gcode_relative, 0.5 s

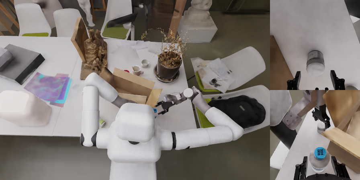R 264 -178 208, -24 75 -62, 96 30 -2, 55. L 222 41 82, 7 13 -99, -86 51 0, 70. Camera -140 2 1215, 49 0 -87, 3 -100 1

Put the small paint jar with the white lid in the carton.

T1 G91 G1 X0.0 Y0.0 Z0.0 A0.0 B0.0 C0.0 S56.4
T2 G91 G1 X1.0 Y0.9 Z-10.0 A0.1 B0.0 C-0.1 S70.2
